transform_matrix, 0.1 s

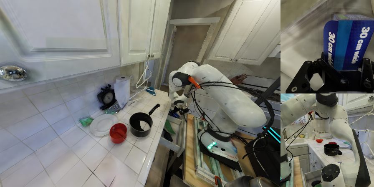R 273 -338 -159, 18 -11 -98, 50 87 0, 72. Camera 321 561 584, 39 -76 -51, -87 -49 7
matrix: -0.849 0.499 0.175 0.273 0.488 0.867 -0.105 -0.338 -0.204 -0.004 -0.979 -0.159; gripper: 0.072

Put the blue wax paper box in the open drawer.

matrix: -0.849 0.497 0.177 0.274 0.486 0.868 -0.104 -0.338 -0.206 -0.002 -0.979 -0.160; gripper: 0.031
